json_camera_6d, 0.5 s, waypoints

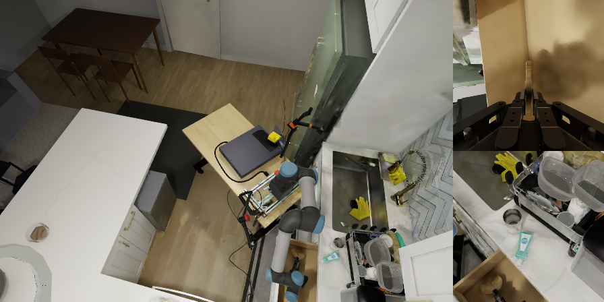R 506 786 1720, 36 -41 84, -20 84 50, 9. Camera 1732, 0 -55 -84
{"arm": {"position": [0.506, 0.786, 1.720], "rotation": [0.912, 0.346, -0.223, -0.199, 0.845, 0.497], "gripper": 0.009}}

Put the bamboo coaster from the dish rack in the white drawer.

{"arm": {"position": [0.503, 0.788, 1.735], "rotation": [0.912, 0.344, -0.223, -0.194, 0.841, 0.505], "gripper": 0.000}}
